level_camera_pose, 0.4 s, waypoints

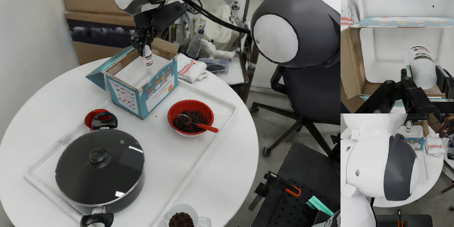R -84 520 756, -7 100 7, -56 2 -82, 37. Camera 749, 0 74 67, 100 0 0
R479630439493600507444502418037

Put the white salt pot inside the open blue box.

R474662443490599507444500417000
